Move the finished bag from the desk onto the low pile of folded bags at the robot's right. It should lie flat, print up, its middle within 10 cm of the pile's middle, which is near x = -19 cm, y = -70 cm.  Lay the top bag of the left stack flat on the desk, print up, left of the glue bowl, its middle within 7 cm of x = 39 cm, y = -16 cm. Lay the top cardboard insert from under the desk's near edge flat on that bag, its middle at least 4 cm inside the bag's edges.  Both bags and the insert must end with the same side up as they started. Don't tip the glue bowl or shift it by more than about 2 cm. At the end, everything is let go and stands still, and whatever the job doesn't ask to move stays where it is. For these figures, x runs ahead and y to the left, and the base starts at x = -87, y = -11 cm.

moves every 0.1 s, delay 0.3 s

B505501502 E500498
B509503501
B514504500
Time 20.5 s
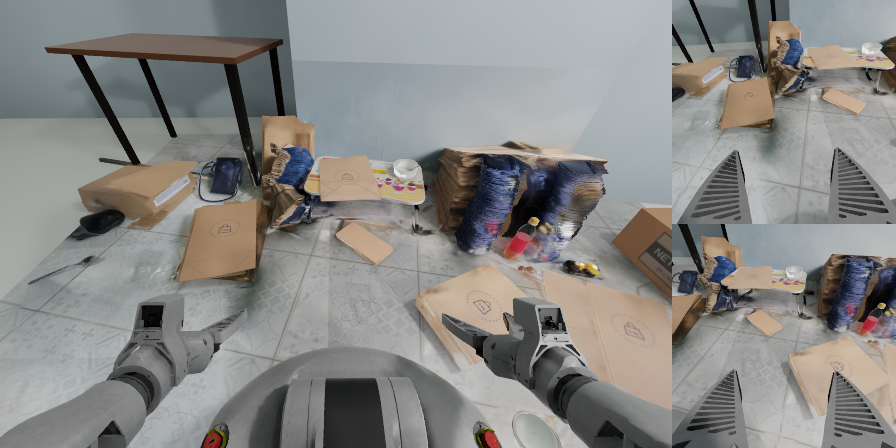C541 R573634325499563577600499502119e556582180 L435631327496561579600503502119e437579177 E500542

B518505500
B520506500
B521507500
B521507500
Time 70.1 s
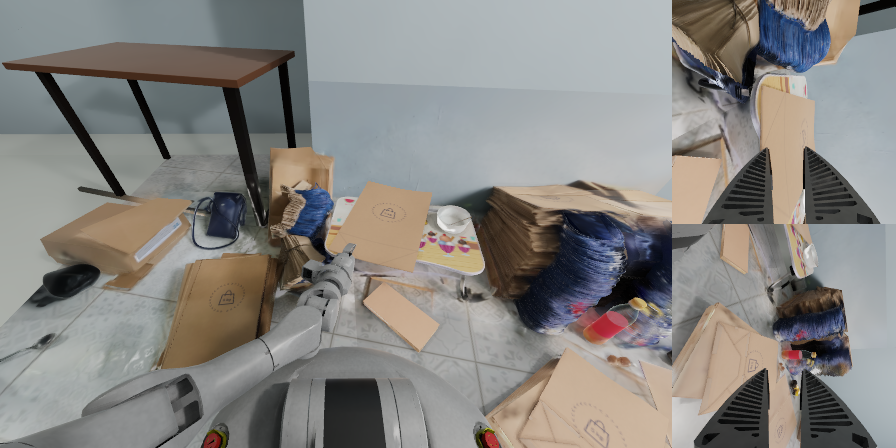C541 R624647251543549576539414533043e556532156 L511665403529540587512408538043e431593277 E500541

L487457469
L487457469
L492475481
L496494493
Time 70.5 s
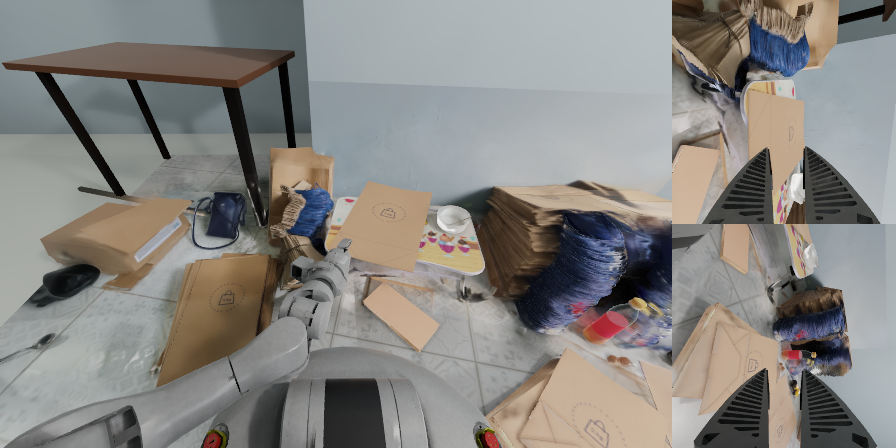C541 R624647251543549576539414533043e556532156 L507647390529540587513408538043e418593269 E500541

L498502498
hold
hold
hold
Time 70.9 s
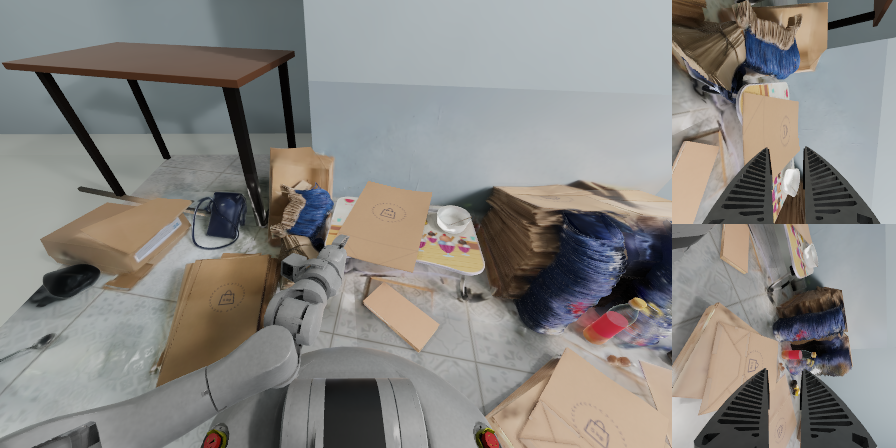C541 R624647251543549576539414533043e556532156 L504638384529540587512408538043e412591266 E500541

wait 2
B503500506
B505498511
B507496516
B508494518
B508493520
B509492520
B509491520
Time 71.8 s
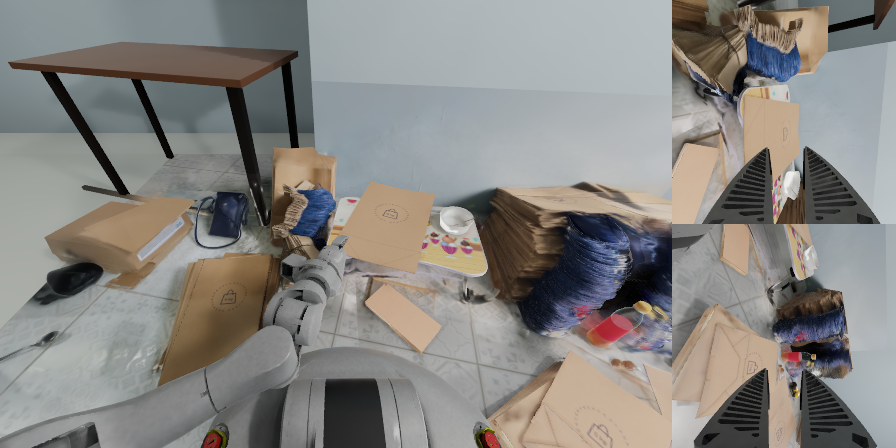C542 R628645256542549576539414534043e563530160 L505636387527540588512408538043e416589267 E500541

B509491519
B509490519
B509490519
B509490519
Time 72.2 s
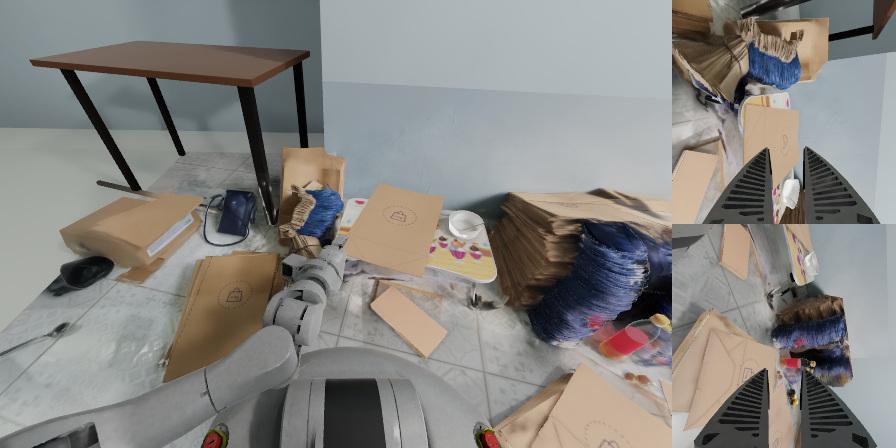C542 R626651250543549576539414534043e559535154 L504642382527540587512408538043e414595263 E500541

B509491519
B509491519
B508491519
B508491520
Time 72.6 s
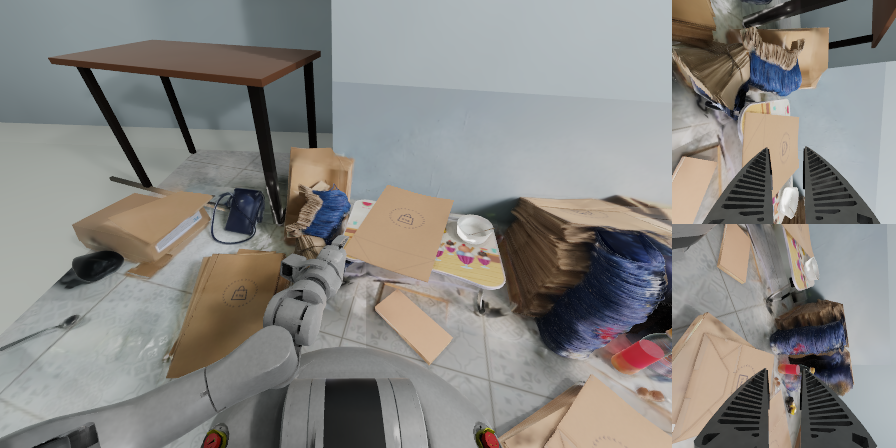C541 R626647253543549576539414533043e559531158 L505638386528540587512408538043e414591267 E500541

B508490520
B509490519
B509490519
B509491519
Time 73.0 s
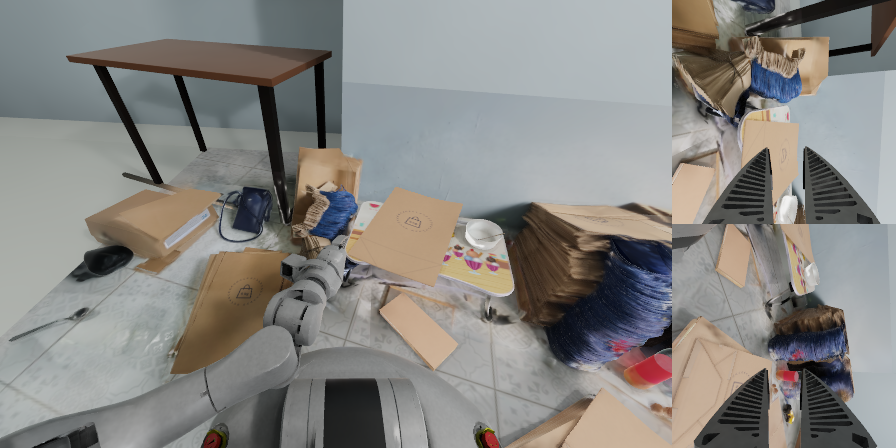C541 R623646249544549575539414533043e556530154 L504637383529540587512408538043e412590265 E500541

B509491519
B509491520
B509490519
B509490519
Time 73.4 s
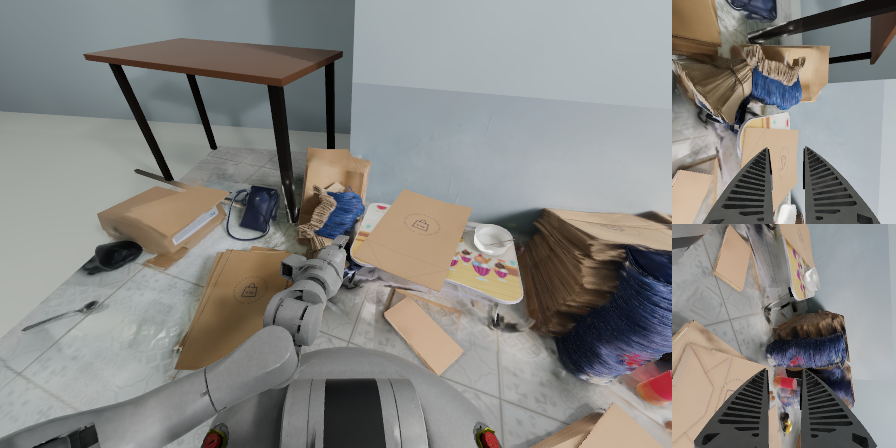C541 R623646249544549575539414533043e556530154 L504637383529540587512408538043e412590265 E500541

B508490519
B508491519
B508491520
B508491520
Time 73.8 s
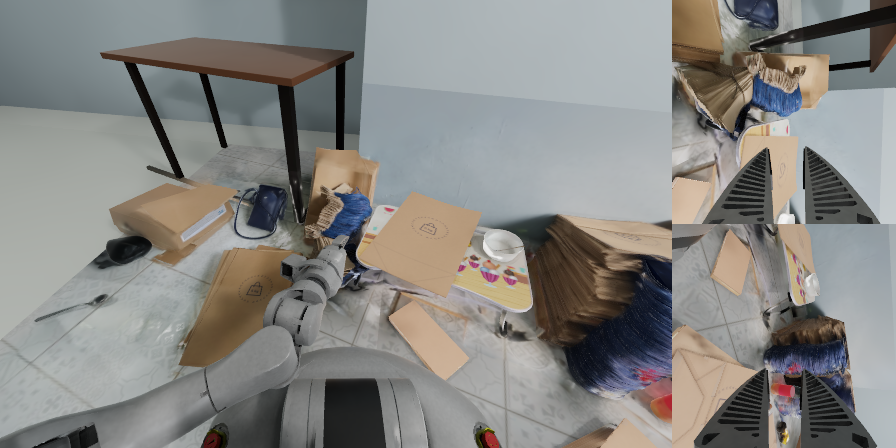C542 R626648250543549576539414533043e558533155 L506639383528540587512408538043e414592265 E500541

B509490520
B509490519
B509490519
B508490519
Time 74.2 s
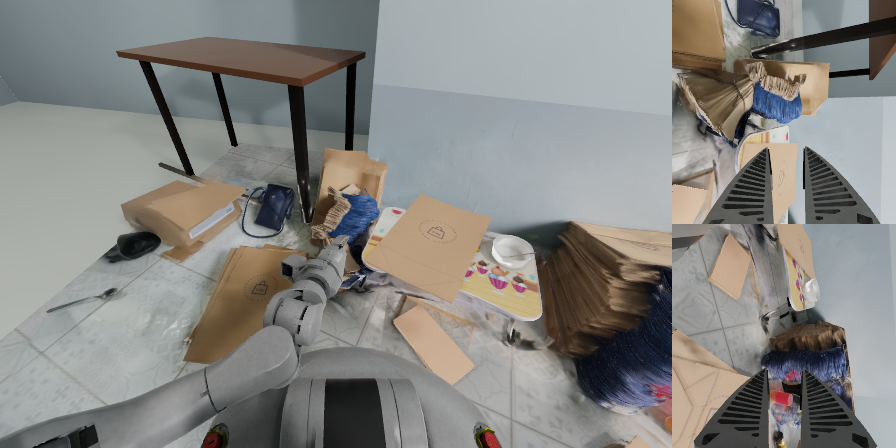C541 R624649251543549576539414533043e557533156 L504639384528540587512408538043e412593266 E500541

B508491519
B508491519
B508491519
B508490519
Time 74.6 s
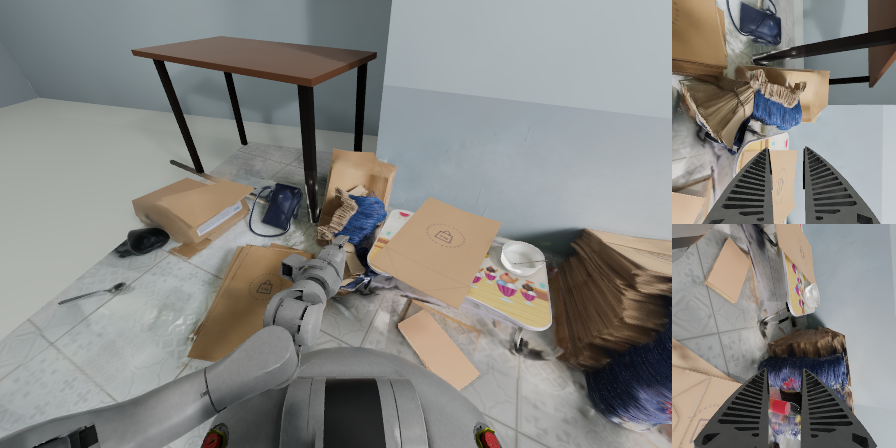C541 R626646252543549576539414534043e560530157 L505637384527540587512408538043e414590265 E500541

B508490519
B506492514
B504494508
hold
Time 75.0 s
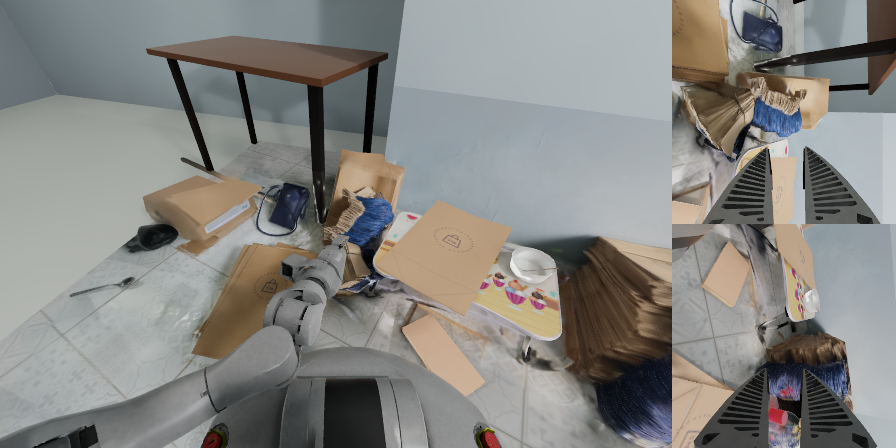C542 R627649253543549576539414533043e560533158 L506640386528540587512408538043e415593267 E500541

hold
hold
hold
hold
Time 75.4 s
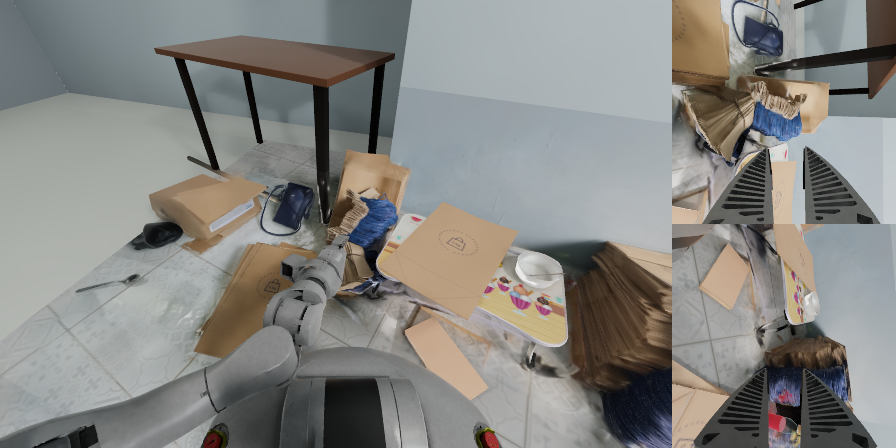C542 R627649252543549576539414533043e559534157 L506640385528540587512408538043e415593267 E500541

R499502502e499503500
R497508508500498500500e499511501
R494516517500495499500e499523503
R492523527500492498500e499535506
R491531534499490498500e498545510
R490538540499489498500e498553515
R489544546498489498500e497559521
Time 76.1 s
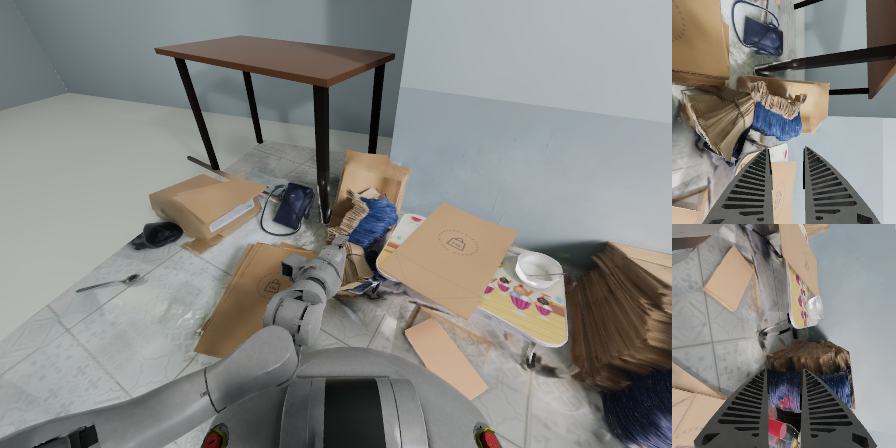C542 R625654256540549577537414536043e559540158 L506640385528540587512408538043e415593267 E500541

R488550550497489498500e497563528
R489553554496489498500e497565536
R489556556494490498500e497564544
R489558559493490498500e497562551
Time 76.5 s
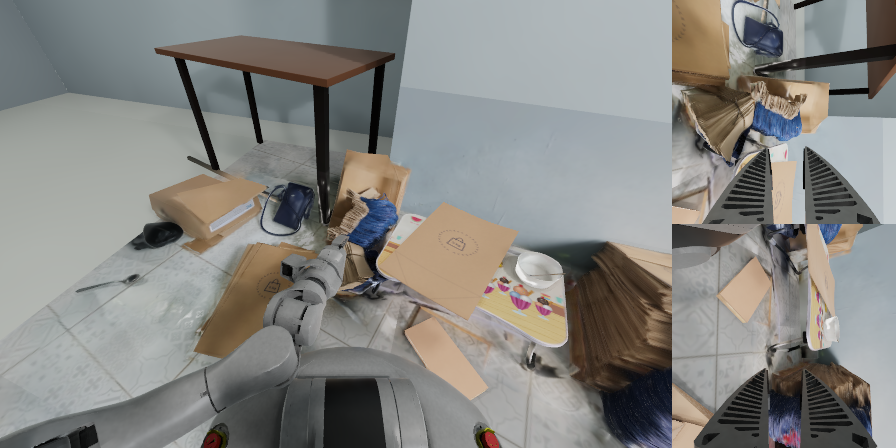C542 R621671270529552580527415545043e558560165 L506640385528540587512408538043e415593267 E500541

R488558560493491498500e497558558
R487556561492492499500e497552564
R484552561491492501500e497545567
R482547560491493501500e498537568
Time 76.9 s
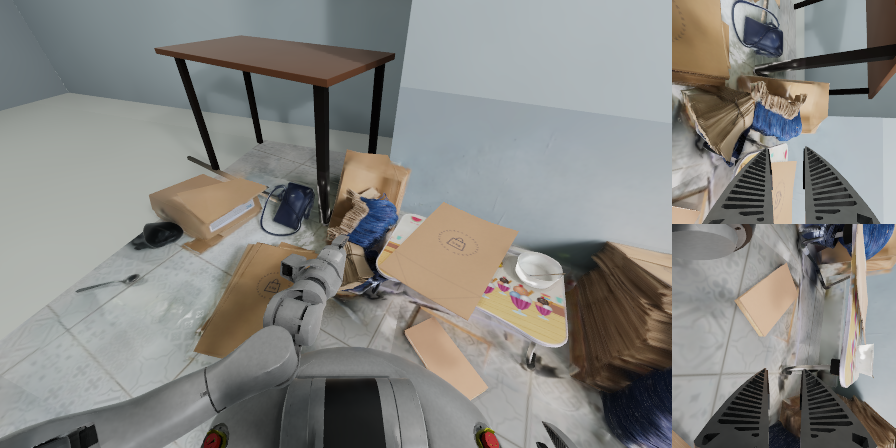C542 R617695289519561577516420558043e557584182 L506640385528540587512408538043e415593267 E500541

R479540558492494502500e497529566
R478533554492494502500e497522564
R477526550493494502500e498516559
R477520544494494503500e499510551
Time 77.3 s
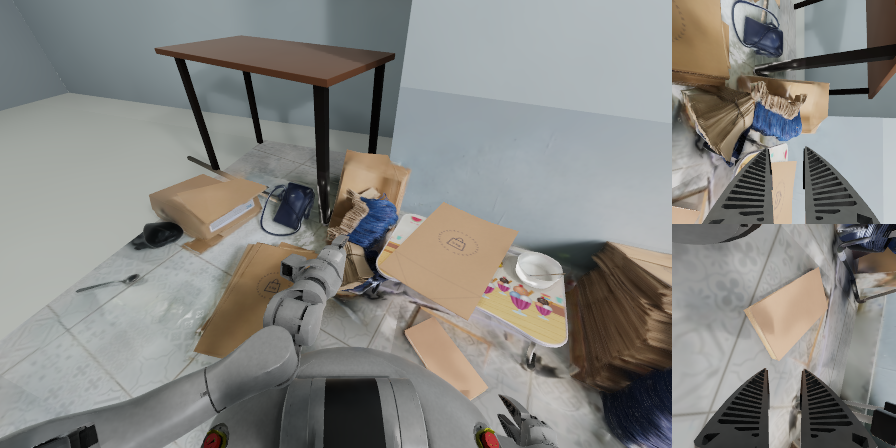C542 R611718309512572569509430571043e556600207 L506640385528540587512408538043e415593267 E500541

R480514536495495503500e499506542
R484508528496497502500e498503531
R489503518e498501518
R495501508e499500508
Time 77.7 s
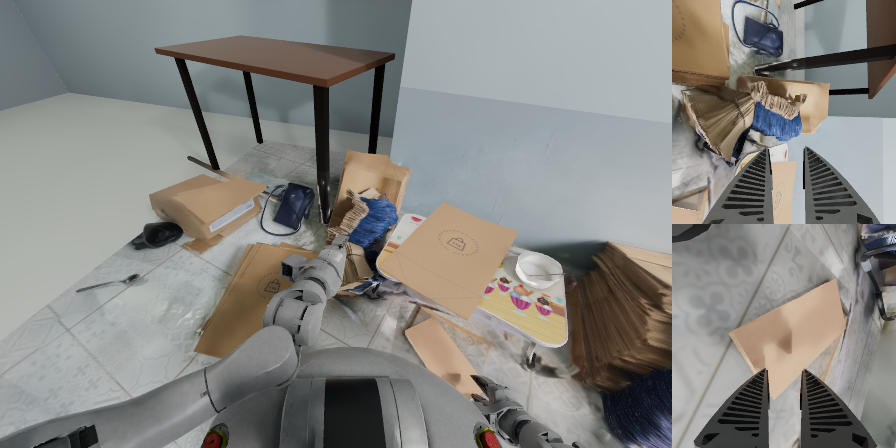C542 R603729325504579561504439579043e555606227 L506640385528540587512408538043e415593267 E500541

R499501502
hold
hold
hold
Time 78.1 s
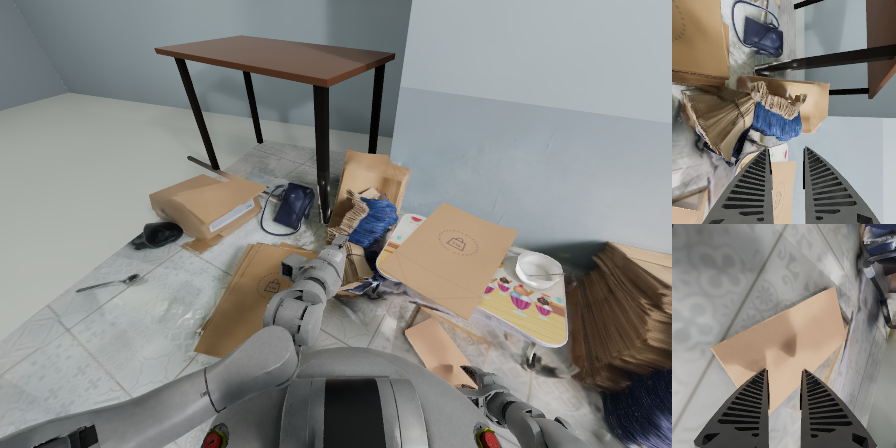C542 R599730331502581559504441581043e555607234 L506640385528540587512408538043e415593267 E500541

hold
R500501501500499500487
R500503501500499500487
R501504502500500500494
R500504502
R501503502
R503504502
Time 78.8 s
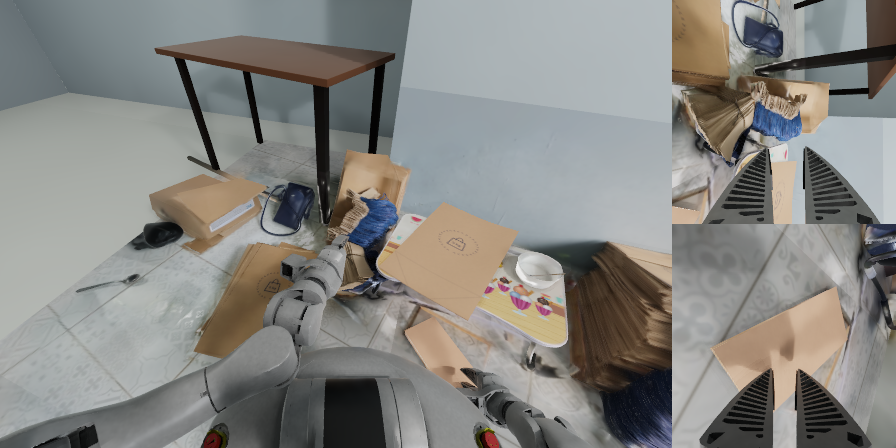C542 R599731331502581559503441581029e555607235 L506640385528540587512408538043e415593267 E500541

R503504503
R502504503
R502502502e505500498
R502502501e505500496
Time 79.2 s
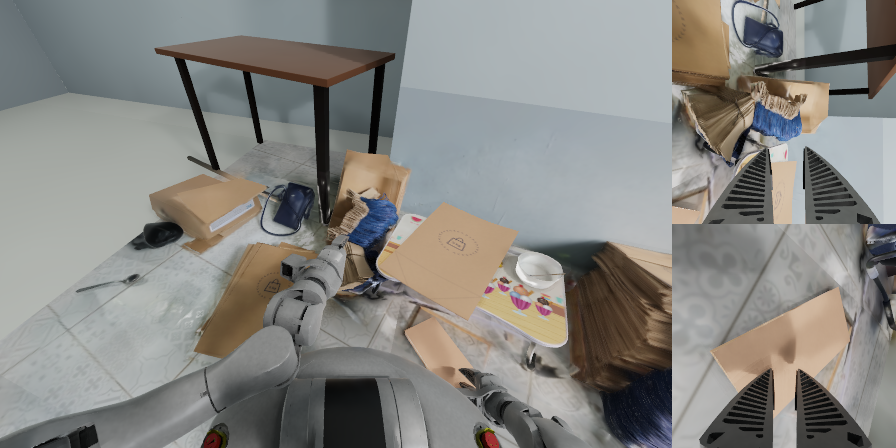C542 R599733331501581558504442581029e556607236 L506640385528540587512408538043e415593267 E500541

R504503498
R502504498
R500503500
R501502501
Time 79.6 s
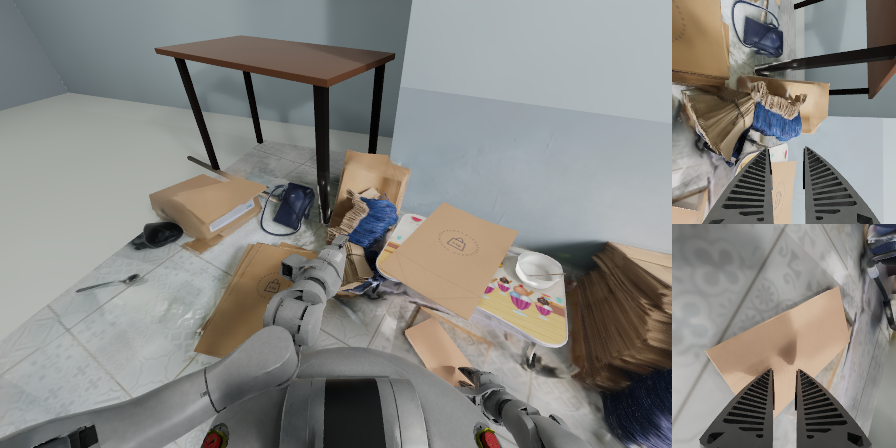C542 R599734332502581559503441581029e557607237 L506640385528540587512408538043e415593267 E500541

R501501502
R501502502
R501502502
R501502501
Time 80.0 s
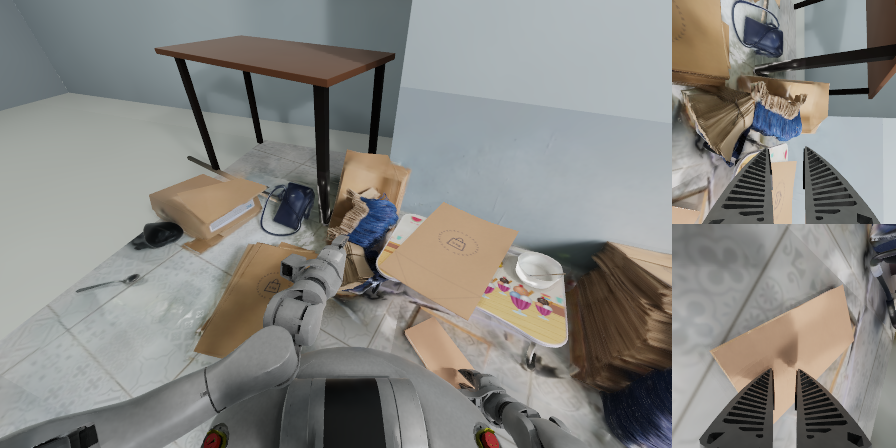C542 R599735332502581558503442581029e558607237 L506640385528540587512408538043e415593267 E500541

R501503500
R500500500
R500500500
hold
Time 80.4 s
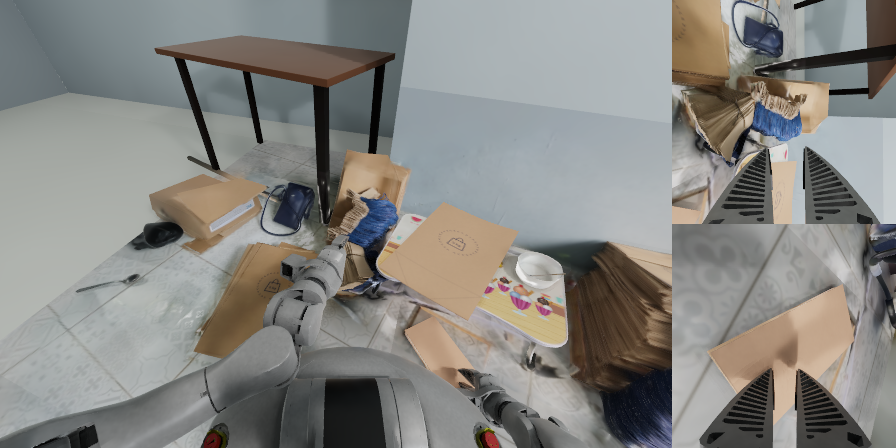C542 R599736332502581559504441581029e559607238 L506640385528540587512408538043e415593267 E500541

hold
R500502497
R501503496
R502504494
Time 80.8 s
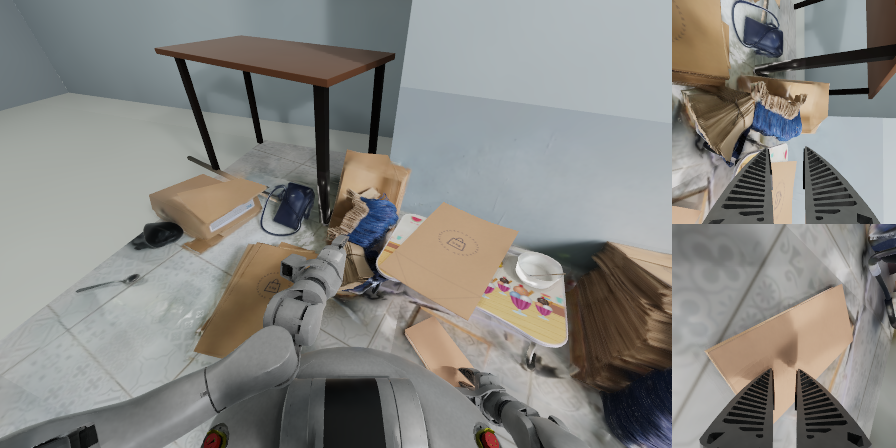C542 R599735333502581559504441581029e559607238 L506640385528540587512408538043e415593267 E500541

R503503493
R505503489
R506503485
R506503484
R505503487
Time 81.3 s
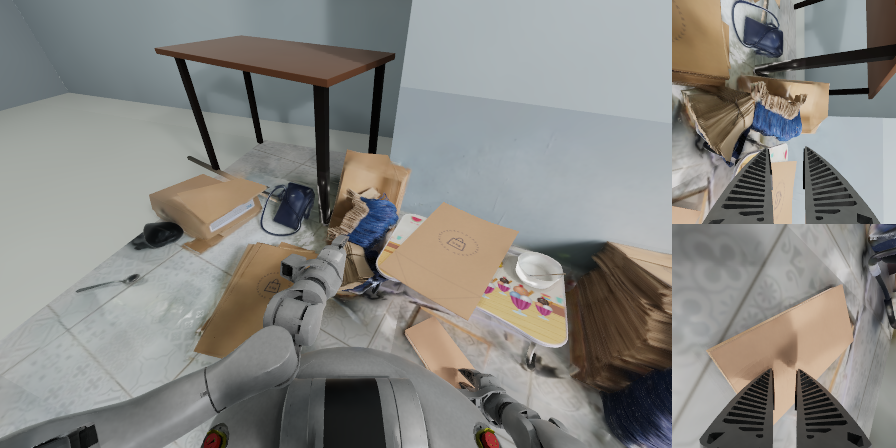C542 R600736332502580559503441580029e559607237 L506640385528540587512408538043e415593267 E500541

R504503488
R504503488
R505503487
R505503487
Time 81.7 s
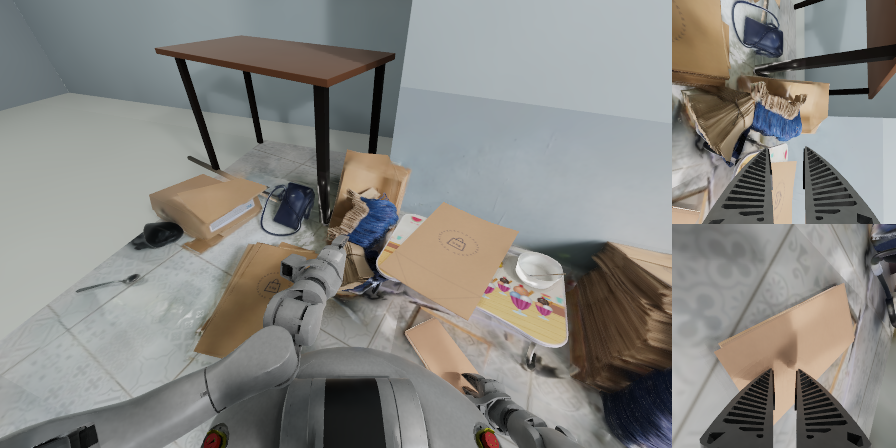C542 R601736329502580560503440580028e560607235 L506640385528540587512408538043e415593267 E500541

R504503488
R504499489
R504495489
R503491489
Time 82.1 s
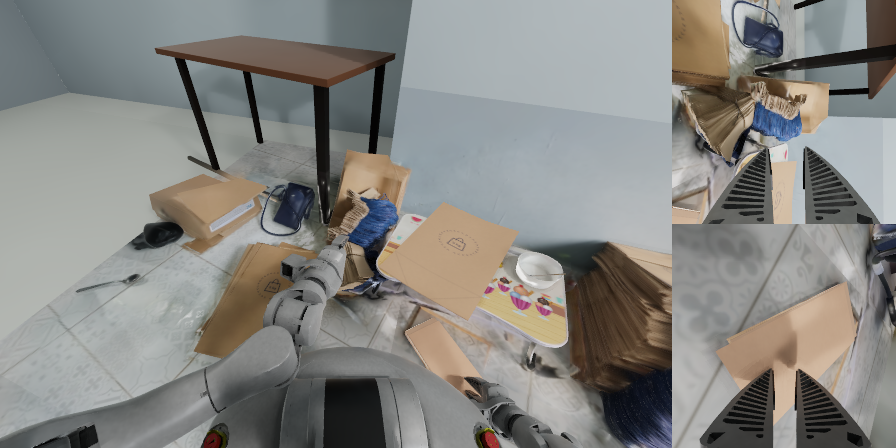C542 R602736326502580560503440580028e560607234 L506640385528540587512408538043e415593267 E500541

R502488490
R501493493
R500498496
hold
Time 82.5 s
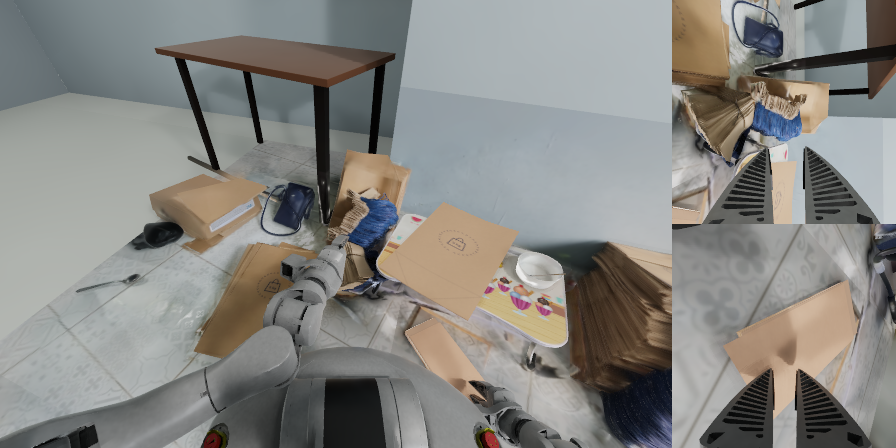C542 R604733323502581559503441581029e559607230 L506640385528540587512408538043e415593267 E500541

hold
hold
hold
hold
R502501495501496501500
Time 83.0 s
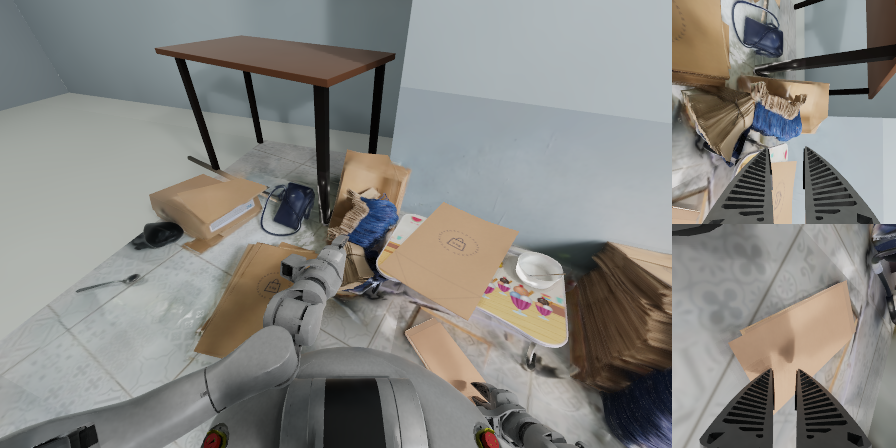C542 R604732321502581559503441581029e559607228 L506640385528540587512408538043e415593267 E500541

R505502490501491501500
R507502490500492500500
R507502490499492499500
R505503488499490499500
R506503489499492499500
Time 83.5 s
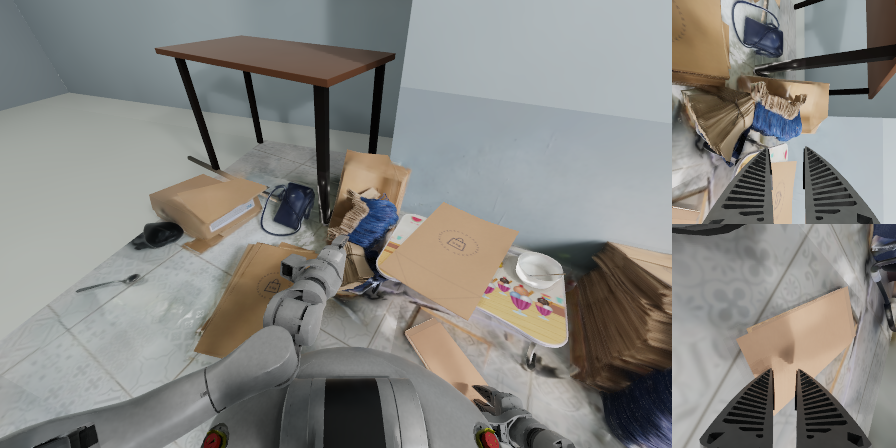C542 R606732319497580560499440580029e564607228 L506640385528540587512408538043e415593267 E500541

R504505492500491499500
R501506494500488500500
R503506494499487500500
R505504496500487499500
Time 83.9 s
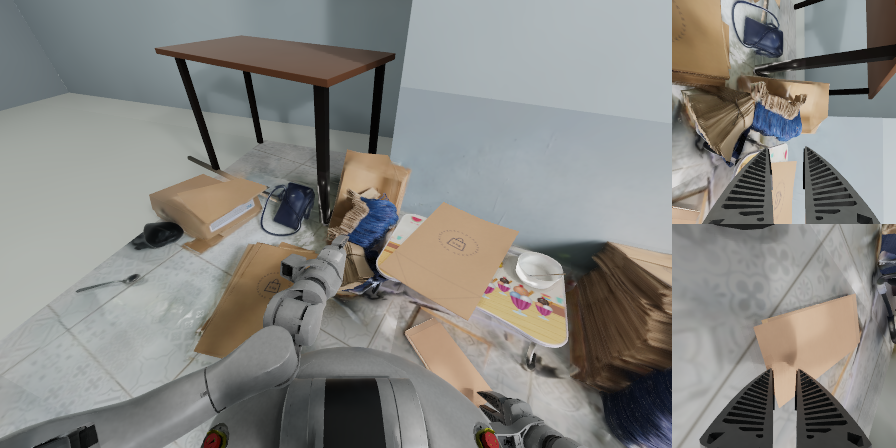C542 R607733315491581559490441580029e572606228 L506640385528540587512408538043e415593267 E500541

R504508499500492499500
R504512502
R502509505
R501506508
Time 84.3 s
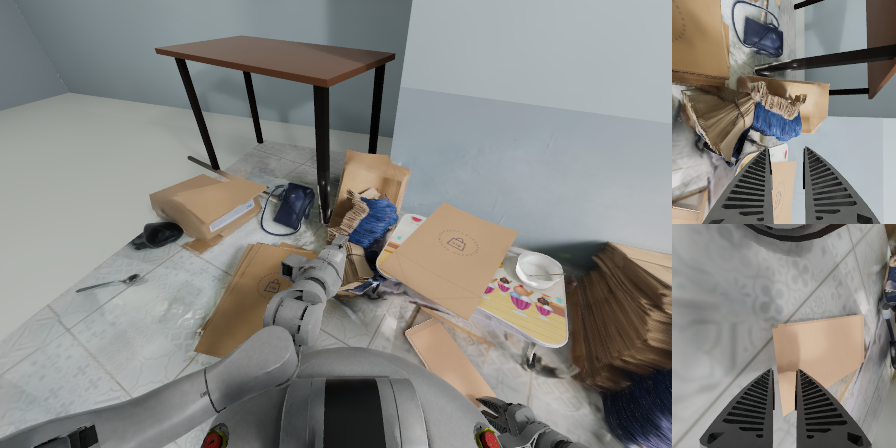C542 R607736312481581556477441577029e580605233 L506640385528540587512408538043e415593267 E500541

R499505510
R498503512
R498501512
R499502507500500499495
